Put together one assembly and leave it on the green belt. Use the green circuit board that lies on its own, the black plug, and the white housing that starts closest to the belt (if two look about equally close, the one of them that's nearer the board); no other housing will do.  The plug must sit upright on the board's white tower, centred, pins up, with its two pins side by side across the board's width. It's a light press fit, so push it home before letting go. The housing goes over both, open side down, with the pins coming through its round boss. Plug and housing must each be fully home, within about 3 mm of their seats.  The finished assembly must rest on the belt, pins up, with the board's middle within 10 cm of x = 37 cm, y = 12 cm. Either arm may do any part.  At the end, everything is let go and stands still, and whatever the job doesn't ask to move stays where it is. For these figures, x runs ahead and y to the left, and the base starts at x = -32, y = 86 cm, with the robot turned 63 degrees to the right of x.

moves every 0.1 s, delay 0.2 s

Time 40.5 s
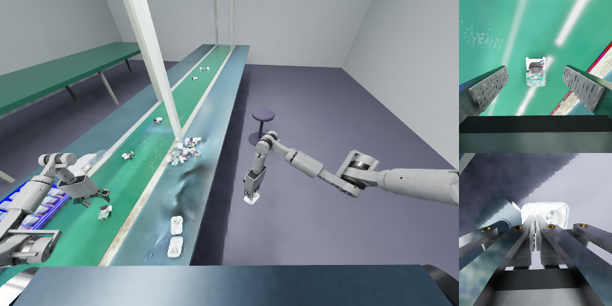C544 R522676349494600497567506574001e591603320 L330689347499600500595501530079e351614277 E500545

R453472491482508522499e489501499
R448461495480509526499e488500499
R443447502479510530499e486499499
R445435512480512533499e486499499
R453428523482513535499e487500499
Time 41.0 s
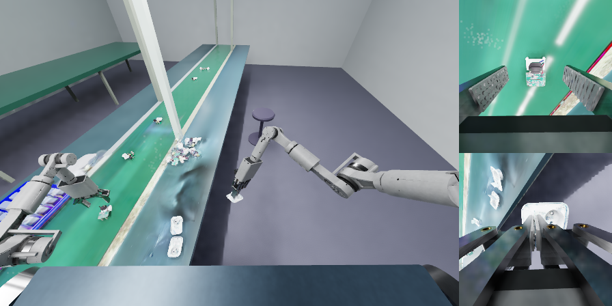C544 R499661345456584469563554555001e586603320 L330689347499600500595501530079e351614277 E500545

R463422532483514535499e487500499
R477425538485514533499e488499499
R488431542488514531499e490499499
R497444540490513525499e492500499
R502460531493510518499e494500499
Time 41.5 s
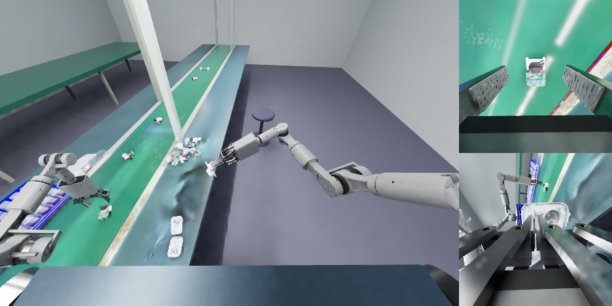C544 R479622360409527468522596519001e580603319 L330689347499600500595501530079e351614277 E500545

R503478518496506511499e497500499
R502492506499502504499e499500499
hold
hold
hold
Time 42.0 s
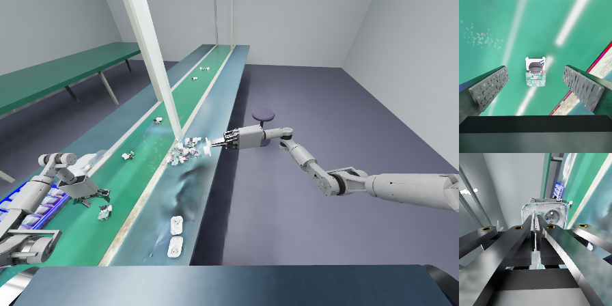C544 R479606372402502478500600509001e577602319 L330689347499600500595501530079e351614277 E500545

hold
L506500503501502498500e501500501
L522499511503507495500e505502502
L542497522506513492500e510505504
L564492532511518488500e515507505
L580485537514523485500e519509505
L595477539517527483500e523510508
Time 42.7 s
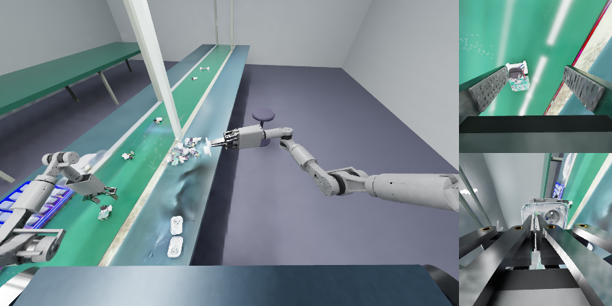C544 R479606372402502478500600509001e577602319 L343688353509599507598490517079e354616278 E500545

L604466539521529482500e525510508
L613453535524531481500e528510508
L612442527526530482500e530510508
L612431519529530481500e532509507
L606423509531528481500e531508507
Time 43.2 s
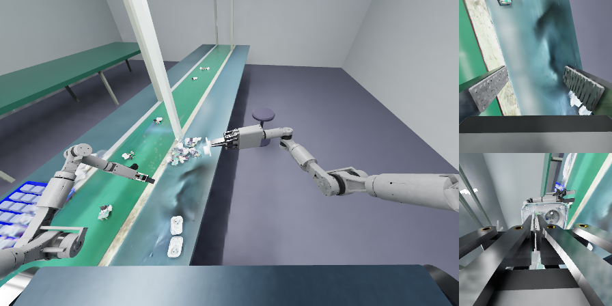C544 R479606372402502478500600509001e577602319 L398670373550583526582465455079e367621282 E500545

L596419500531525482500e530507506
L584419491530522484500e529505506
L569424486527519485500e526503506
L555432483524516487500e522502505
L542442483520512489500e519502503
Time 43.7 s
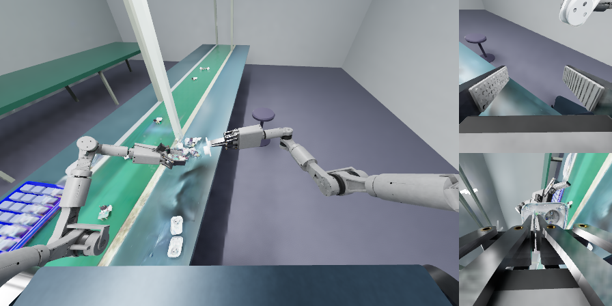C544 R479606372402502478500600509001e577602319 L450628375585543530538486409079e382625285 E500545

L529457485515508491500e514502501
L516475491509504495500e508501500
L506491496503502498500e503500500
L501498499
hold
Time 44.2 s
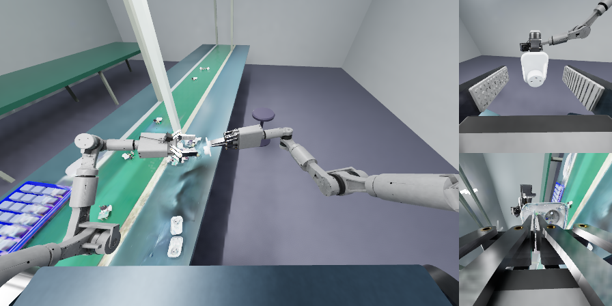C544 R479606372402502478500600509001e577602319 L466605368595521524522509403079e390625287 E500545

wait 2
L511502504500499500500e501500499
L533508510500498499500e503501497
L537511508500498498500e503501497
L518506501e501501497
L504503499
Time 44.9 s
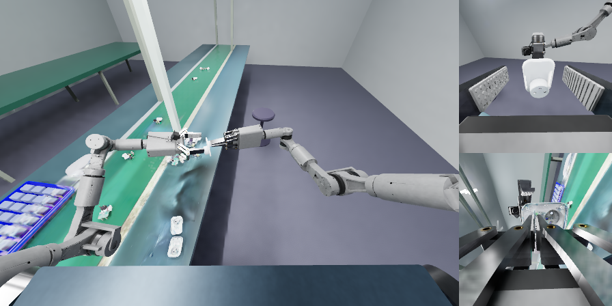C544 R479606372402502479500600509001e577602319 L475605371595519526524509403079e391625287 E500545

hold
hold
hold
L500500500500500500470
L500500500500500500470
L500500500500500500477
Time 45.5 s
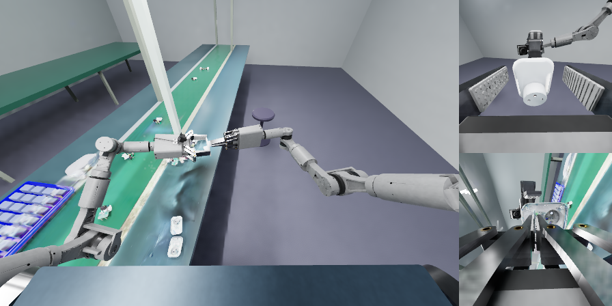C544 R479606372402502478500600509001e577602319 L478607371595518525524509403076e391626286 E500545

L500500500500500500494
L500500500500500500494
L500499500500500500494
L500500499500500500504
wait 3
R500500500500500500540 L500500500500500500507
R500500501500500500540
R500500500500500500540
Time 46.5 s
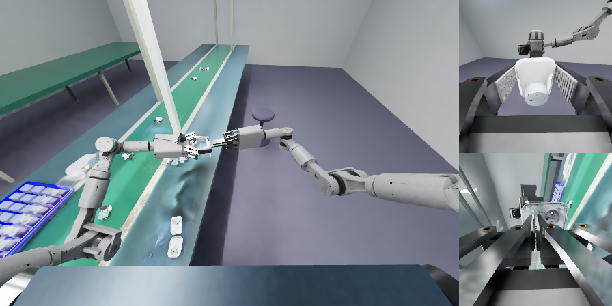C544 R479606371402503478501600509004e577602319 L478607371595518526524509403056e391626286 E500545

R500501500499500500523
R500500500500500500510
hold
hold
hold
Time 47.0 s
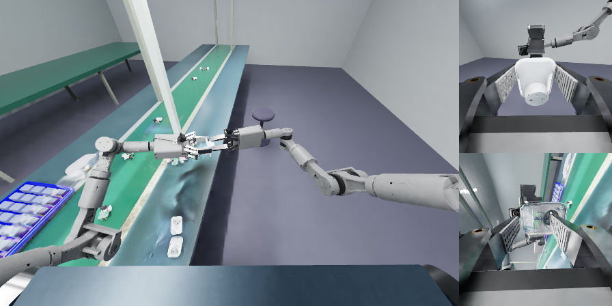C544 R479607371402503478501600509047e577602319 L478607371595518526524509403056e391626286 E500545

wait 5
L498503501501500502500e497499501
L490513503503499505500e491499499
L479527505506499510500e483499495
L468541506509499515500e474498493
L457551506512499520500e467497489
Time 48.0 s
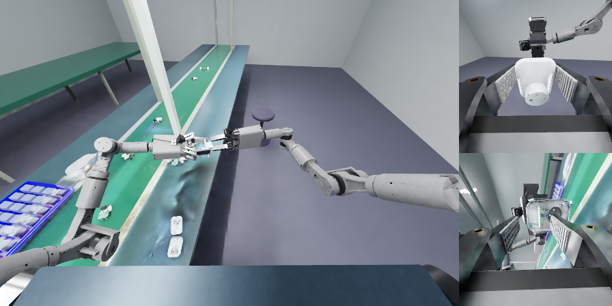C544 R479607371402503478501600510047e577602319 L475611372594522527525514404056e388626285 E500545

L445559504513500524500e461495485
L435564501514502528500e456492483
L425568496514505531500e453488480
L414570490513508534500e450484478
L405567484512511536500e449480476
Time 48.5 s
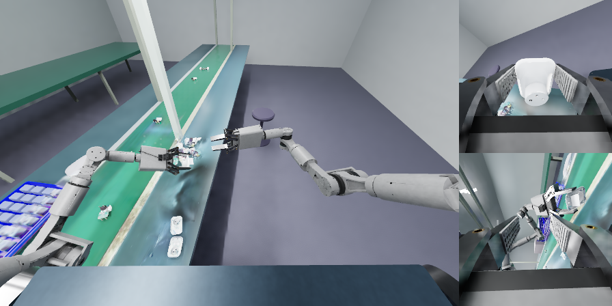C544 R479607371402503478501600510047e577602319 L447641374577553535509545411056e369622278 E500545

L400562477510514537500e450476474
L396555472508517536500e452472474
L396546467505519535500e456469475
L399536465502520534500e461468477
L405527463500521531500e465467479
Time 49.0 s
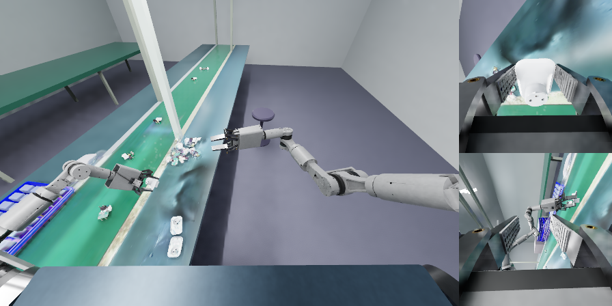C544 R479607371402503478501600510047e577602319 L395673364538585535452551428056e343611265 E500545

L410519463498521529500e468466480
L421512465496519525500e474468484
L433506470495517521500e479472487
L446502475496514517500e484477490
L462500482497510512500e489482492
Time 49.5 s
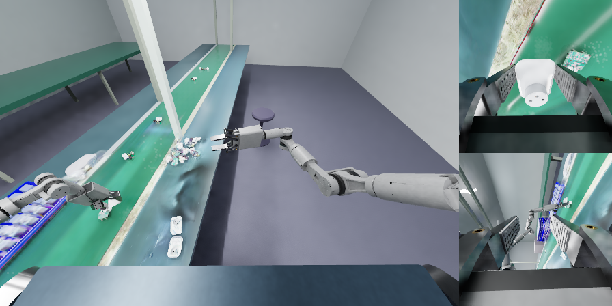C544 R479607371402503478501600510047e577602319 L348685345500597526411511456056e327594255 E500545

L478500488497506506500e494490496
L492500496499502502500e498496499
hold
hold
hold
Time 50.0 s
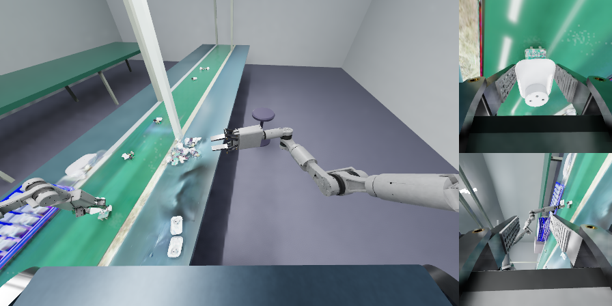C544 R479607371402503478501600510047e577602319 L334685338488597522405495468056e322588252 E500545

hold
L499506499e501502500
L497516498e504506501
L497518498e504507501
L500509498e502504502
L500502499
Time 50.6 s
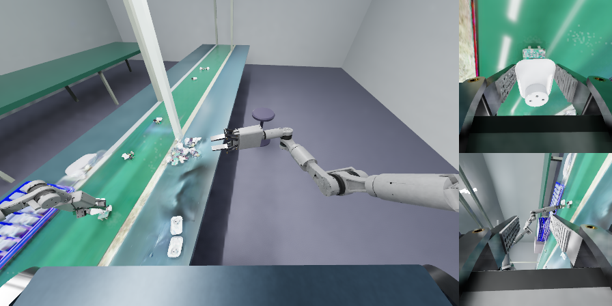C544 R479607371402503478501600510047e577602319 L333689338488597523405495468056e323588252 E500545

hold
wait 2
L500503501e502502502
L501508501499499500500e504506503
L502509500e504507503
L502505501e502503501
